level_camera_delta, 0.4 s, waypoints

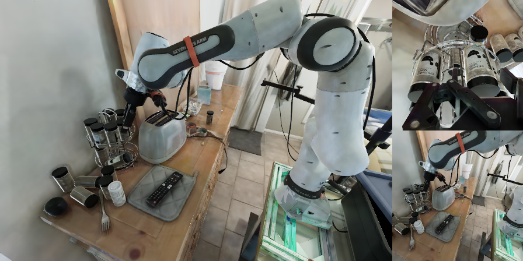R -259 346 524, -40 91 -13, 31 0 -95, 69. Camera 551, 3 55 83, 100 -6 0

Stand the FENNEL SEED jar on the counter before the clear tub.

R502498500500502499501
